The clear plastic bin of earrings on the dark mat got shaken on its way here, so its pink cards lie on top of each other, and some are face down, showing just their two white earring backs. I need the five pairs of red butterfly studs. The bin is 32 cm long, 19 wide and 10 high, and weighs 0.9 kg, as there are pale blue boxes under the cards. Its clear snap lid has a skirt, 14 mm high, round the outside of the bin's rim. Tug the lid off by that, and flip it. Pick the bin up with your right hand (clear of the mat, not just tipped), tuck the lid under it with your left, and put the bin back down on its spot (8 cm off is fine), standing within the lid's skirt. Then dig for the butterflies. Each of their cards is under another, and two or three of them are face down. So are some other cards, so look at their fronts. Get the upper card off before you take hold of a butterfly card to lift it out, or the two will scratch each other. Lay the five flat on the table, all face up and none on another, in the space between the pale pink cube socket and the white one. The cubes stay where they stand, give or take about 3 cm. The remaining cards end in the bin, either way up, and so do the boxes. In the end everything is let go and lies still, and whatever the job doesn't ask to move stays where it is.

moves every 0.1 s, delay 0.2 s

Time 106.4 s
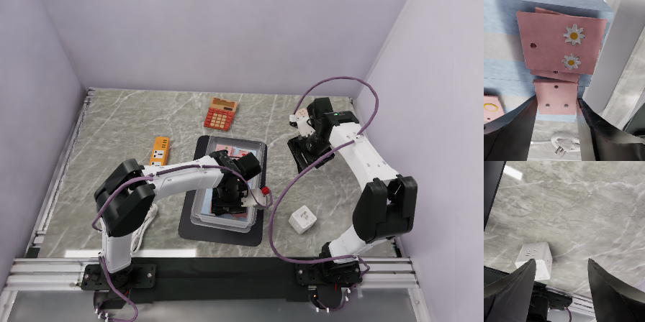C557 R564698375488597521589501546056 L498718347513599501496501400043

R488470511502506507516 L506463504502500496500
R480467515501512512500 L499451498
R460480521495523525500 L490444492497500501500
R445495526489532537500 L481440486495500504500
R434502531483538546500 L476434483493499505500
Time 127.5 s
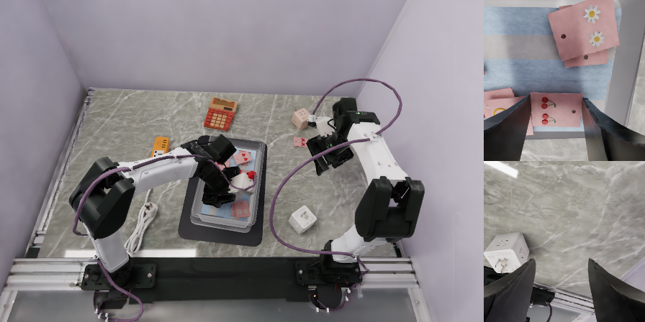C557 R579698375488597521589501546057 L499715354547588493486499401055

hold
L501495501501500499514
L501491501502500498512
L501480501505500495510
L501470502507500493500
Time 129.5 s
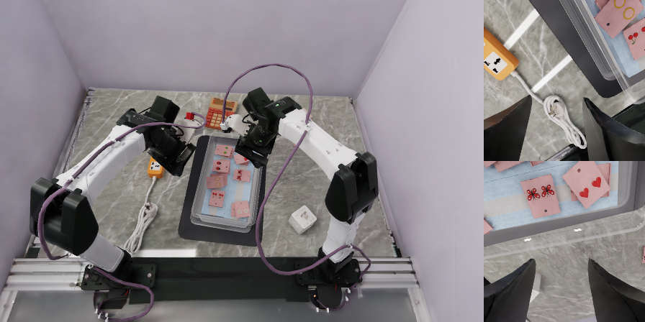C557 R521694380473595513529495596057 L460695371526593526578496438057

R490545489496490498500 L483497499498486507500
R496542490497494500500 L489495498500492506500
R498537490497495500500 L491496498500495505500
R495523493498496501500 L491498496499496505500
R494514494499496502500 L491500494498496505500
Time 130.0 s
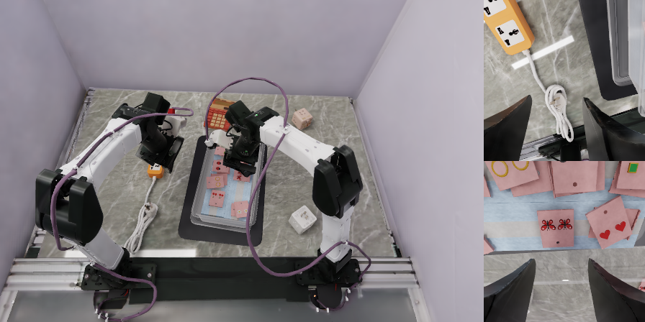C557 R515706378475597506515498599057 L452698373515596524591496458057

R495510492498496501500 L491500494498496505500
R497510490497496501500 L491500494498496505500
R498509489496496500500 L491500494498497505500
R499509488496496500500 L491500494499497505500
R499508489496497500500 L492500495499497505500
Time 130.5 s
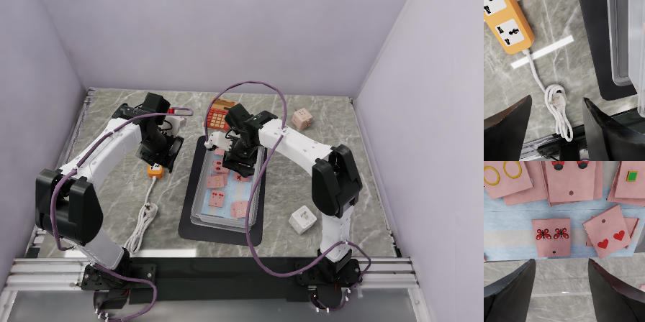C557 R514709379473596508514496599057 L452698372515596524591496459057

R499506491497498500500 L494500496499498504500
R499502495 L496499497
L499499498
hold
L502499501
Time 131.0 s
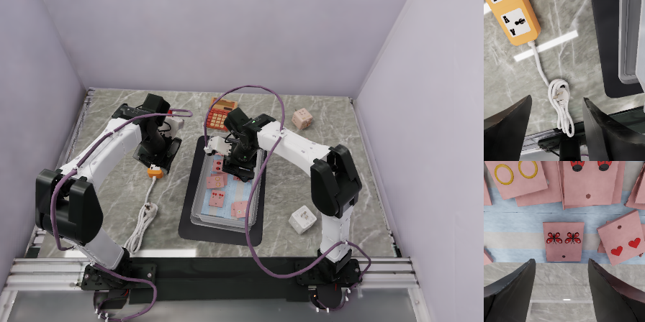C557 R514711376473596504511499599057 L449698371509597522592500462057

L502498501
L502498501
L502499501
L501499501
L501499501
L501499501
L501499501
R498502502 L501499501
R496504503500501499500
R495508503
R494512503499502498500
R496514503
R497514503
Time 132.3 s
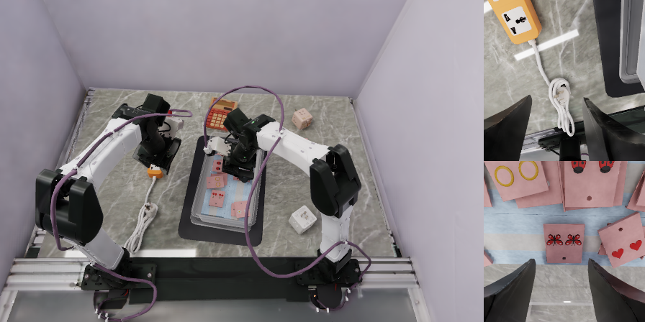C557 R513712376473596503511500599057 L449698371509597522593500462057

R499510503
R500509502
R501507501
R501506501
R501505501
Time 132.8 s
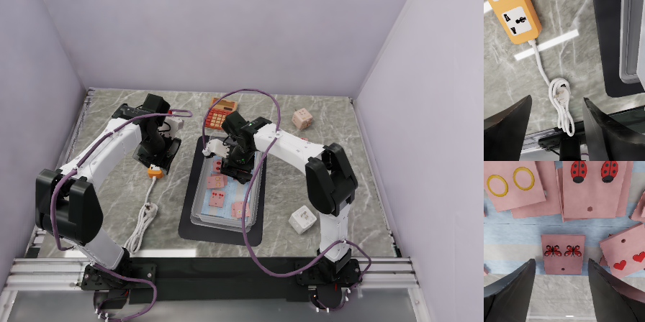C557 R512715376473596503511500599057 L449698371509597522593500462057

R501505501
R501504501
R501505501
R501504500
R501503501
hold
